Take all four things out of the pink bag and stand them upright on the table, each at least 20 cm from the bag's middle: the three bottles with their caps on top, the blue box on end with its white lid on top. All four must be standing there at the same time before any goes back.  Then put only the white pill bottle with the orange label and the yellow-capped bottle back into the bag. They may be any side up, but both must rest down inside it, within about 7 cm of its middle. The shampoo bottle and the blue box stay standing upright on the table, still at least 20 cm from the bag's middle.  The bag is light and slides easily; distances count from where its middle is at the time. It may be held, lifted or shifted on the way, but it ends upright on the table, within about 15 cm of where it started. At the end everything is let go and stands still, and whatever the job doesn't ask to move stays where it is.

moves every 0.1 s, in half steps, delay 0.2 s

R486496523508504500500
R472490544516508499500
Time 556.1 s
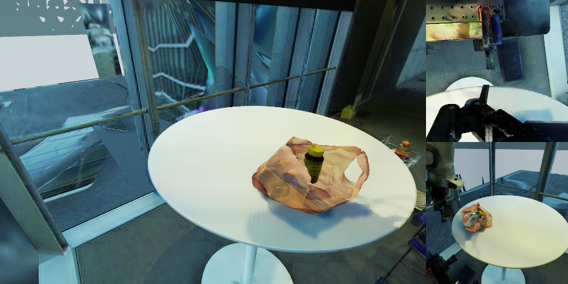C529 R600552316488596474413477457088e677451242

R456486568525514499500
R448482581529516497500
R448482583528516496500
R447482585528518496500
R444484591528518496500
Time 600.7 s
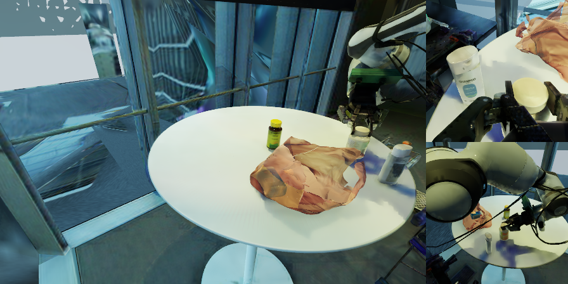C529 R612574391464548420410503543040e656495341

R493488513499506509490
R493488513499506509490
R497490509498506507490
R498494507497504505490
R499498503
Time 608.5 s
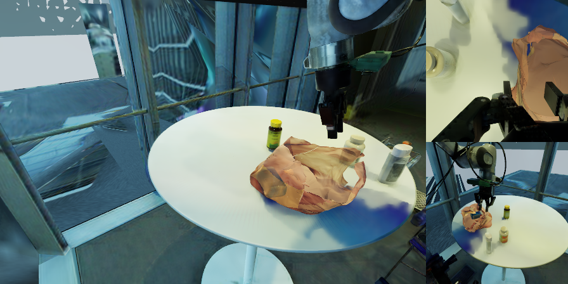C529 R579564371520596481431500428044e640455301

hold
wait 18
R505516494
R508534491
R513558488
R518576484
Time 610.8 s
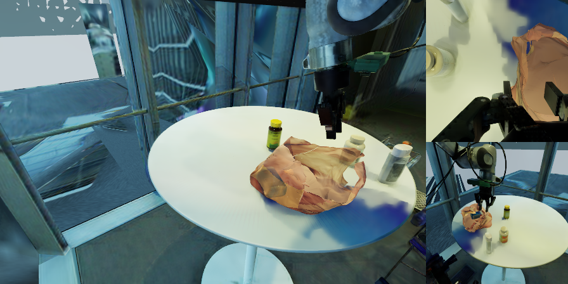C529 R579565372520596481431500428044e640455302

R521578481
R524572482
R523556487
R520542490
R519528492
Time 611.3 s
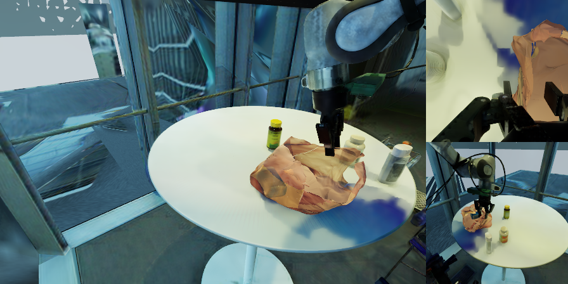C529 R580578369521596480431500428044e639457304

R515518495
R516512497
R514508498
R514506498
R514506498
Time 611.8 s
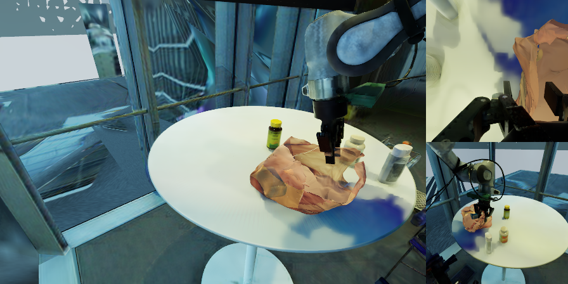C529 R581581368521596480431500428044e638458305

R514504498503500501460
R512502498501500502460
R510500497501500502460
R507496496501498502469
R503492497501498502479
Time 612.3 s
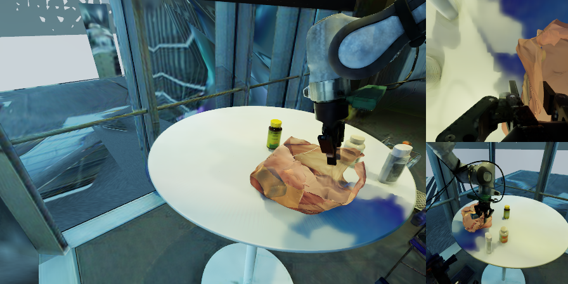C529 R582583368520596480430500428021e639458305

R503492495500498500489
R501492497500498500493
R499496498500498500493
R499498498498498501493
hold
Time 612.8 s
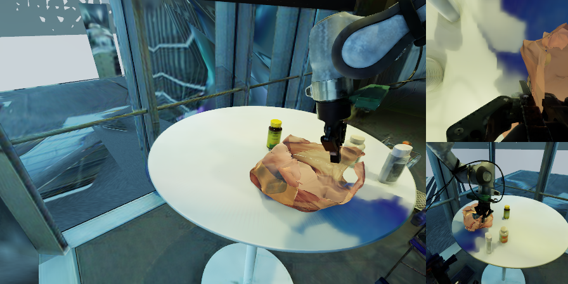C529 R583582368520596481431500428007e639457304

hold
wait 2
R499498498499502504493
R503496497500502508493
R509498495504502520493
R517502495507502529493
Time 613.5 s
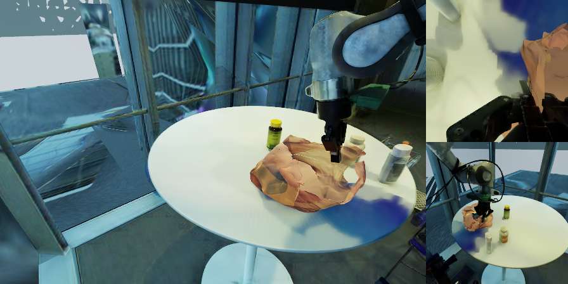C529 R583582368519596481431499427007e640456303

R525502492512502538493
R531500491513500542493
R530498489514500540493
R525498486513500534493
R517498486511500530493
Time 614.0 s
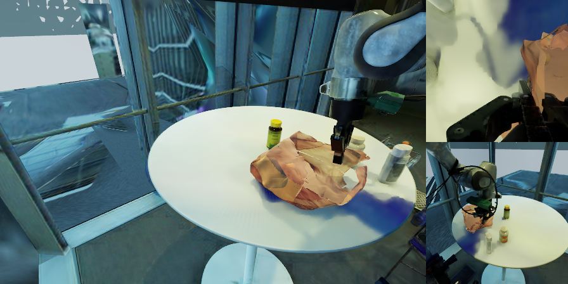C529 R586583368497599485433487427007e645453297

R511498488511500528493
R507500489511500528493
R506502492511500528493
R505502494511500528493
R505502496510500526493
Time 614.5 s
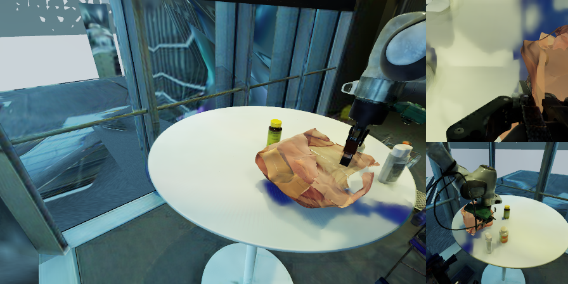C529 R589584367478597490436478427007e648450291

R503500497508500519493
R502498499506500513493
R498496501504500505493
R494494500
R488490502498500486493
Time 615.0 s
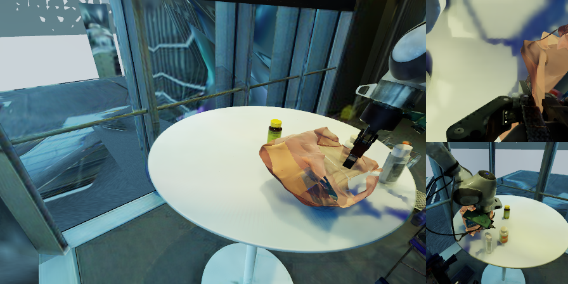C529 R591585366467594494438473426007e649449289

R486486502495500470493
R481482506490502455493
R473480508487504450493
R466484513484504448493
R464494518484506448493
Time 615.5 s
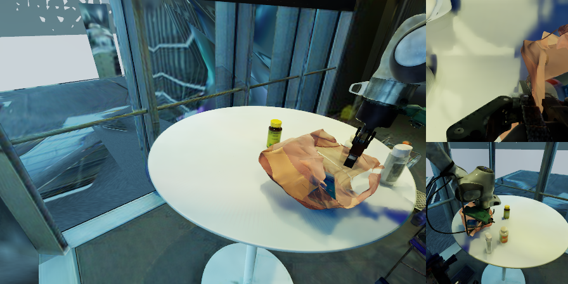C529 R590582365484598491436483425007e648449290

R463494524483506446493
R463492528483506446493
R470504530488506460493
R478516532492506475493
R492526528495506485493
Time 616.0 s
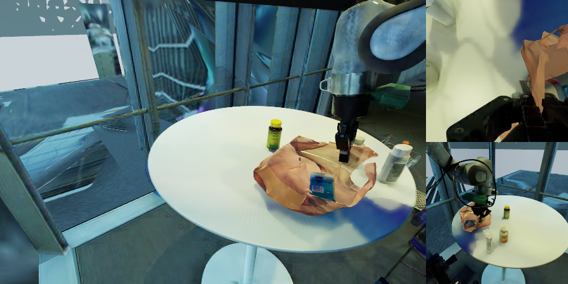C529 R584578365514598483433497426007e643452296

R503528524497506490493
R504524520500504492493
R503516516500504492493
R500510515501504491493
R498508515502504493493
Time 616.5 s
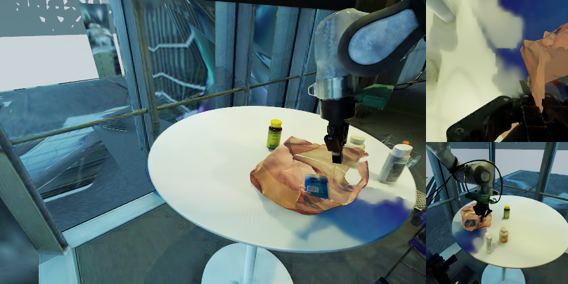C529 R583581366517597481432497427007e641455302

R498508515502504493493
R498508515502504493493
R498508515502504493493
R500506513500502494493
R499506509
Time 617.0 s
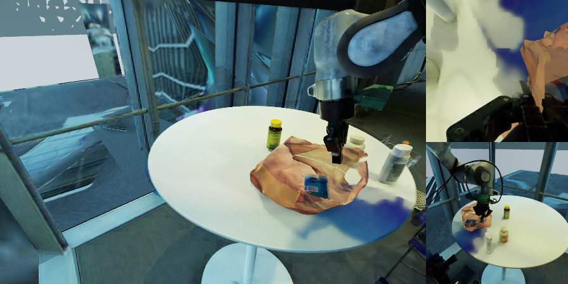C529 R583582367518597482432499427007e640456303

R500504506
hold
hold
R501496497
R501496497
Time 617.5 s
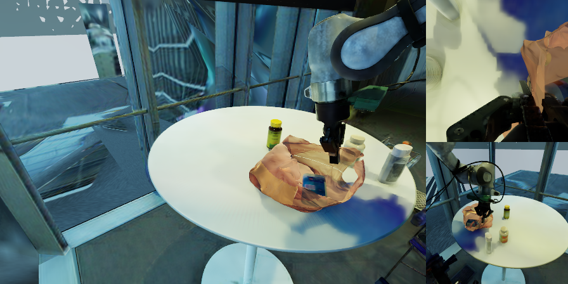C529 R583583368520596481431500428007e639457305

R503496495
R503498497
R503498497
R503498497
R503498497
R503498497
R503498497
R503498497
R503498497
R503498497
R503498497
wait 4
